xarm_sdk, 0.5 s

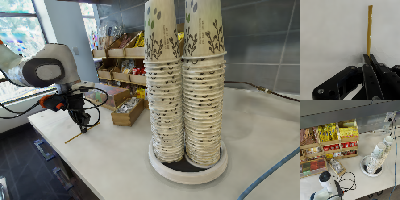R 389 92 13, 0 0 -100, -11 99 0, 5. Camera 201 -502 341, 67 64 -38, 65 -75 -11
arm.set_servo_cartesian([389.1, 92.3, 13.2, -179.9, 0.1, -173.9])
arm.set_gripper_position(50)

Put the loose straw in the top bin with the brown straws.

arm.set_servo_cartesian([376.6, 101.9, 23.2, -180.0, 0.2, -173.9])
arm.set_gripper_position(46)
